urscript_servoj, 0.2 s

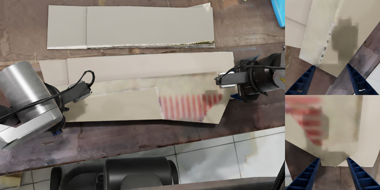R joints -42 -72 60 -110 114 -68 46, 299 -284 52, -1 2 -100, 100 9 -1, 60. L joints -27 76 -54 -126 -124 -68 -88, 225 275 51, 3 -4 -100, -87 -49 0, 71. Camera 159 202 845, 14 -23 -96, -4 -97 23
servoj([-0.7352, -1.2602, 1.0496, -1.9119, 1.9818, -1.1938, 0.7954]) # right
rq_move(102) # right
servoj([-0.4629, 1.3179, -0.9360, -2.2078, -2.1572, -1.1864, -1.5437]) # left
rq_move(77) # left

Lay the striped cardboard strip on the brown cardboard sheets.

servoj([-0.7510, -1.2361, 1.0409, -1.8910, 1.9628, -1.1909, 0.7867]) # right
rq_move(107) # right
servoj([-0.4882, 1.2949, -0.9264, -2.1805, -2.1300, -1.1803, -1.5171]) # left
rq_move(83) # left
